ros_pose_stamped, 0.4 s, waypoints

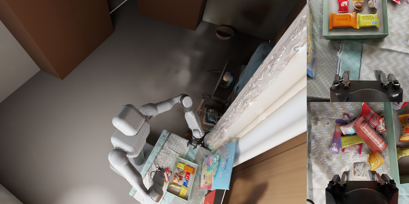R 310 -133 64, 1 0 -100, 100 -3 1, 44. L 461 301 130, 0 -20 -98, -100 -8 2, 56. Camera 367 -347 1858, -25 47 -84, 88 47 0
right_pose: {position: {x: 0.3095, y: -0.1327, z: 0.0638}, orientation: {x: 0.717, y: 0.697, z: 0.001, w: 0.004}}
right_gripper: {position: 0.0444}
left_pose: {position: {x: 0.4605, y: 0.3014, z: 0.1301}, orientation: {x: 0.732, y: -0.674, z: 0.067, w: 0.074}}
left_gripper: {position: 0.0559}

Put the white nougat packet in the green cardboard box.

right_pose: {position: {x: 0.3336, y: -0.1300, z: 0.1035}, orientation: {x: 0.709, y: 0.705, z: 0.020, w: -0.015}}
right_gripper: {position: 0.0418}
left_pose: {position: {x: 0.4606, y: 0.3013, z: 0.1301}, orientation: {x: 0.732, y: -0.674, z: 0.067, w: 0.075}}
left_gripper: {position: 0.0565}
